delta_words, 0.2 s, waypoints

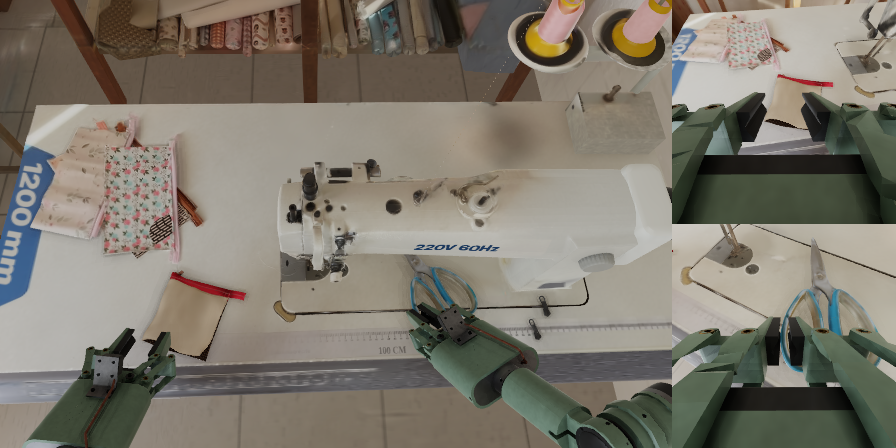R 161 745 173, -33 76 55, 86 0 51, 8. L -240 702 124, 7 67 74, 100 0 -9, 38. Camera 793, 3 92 40, 100 -4 0

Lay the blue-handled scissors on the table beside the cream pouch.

R right 5 up 17 near 27 ccw 9 close 8 L down 2 tipaway 0 open 2
